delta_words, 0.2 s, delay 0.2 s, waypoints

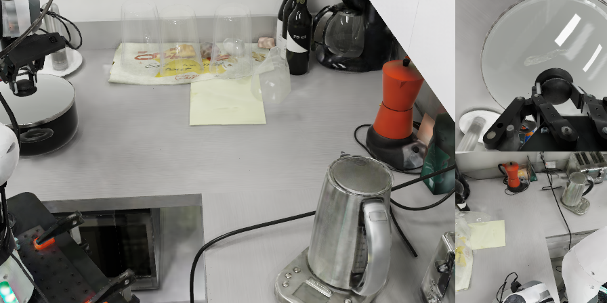R -513 756 1292, -12 98 15, -72 2 -69, 46. Camera 911, 0 60 80, 100 0 0

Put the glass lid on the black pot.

R left 1 down 11 away 4 tipnear 2 close 40
